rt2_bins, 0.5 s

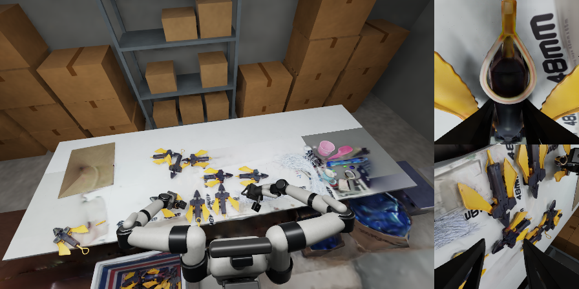R 350 -113 192, 19 65 -74, 18 72 67, 43. L 388 364 53, 12 18 -98, -92 38 -4, 32. Camera -109 60 1234, 63 -2 -77, -7 -100 -2

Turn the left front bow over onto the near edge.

0 139 200 131 198 170 140 132 131 88 192 51 89 123 214
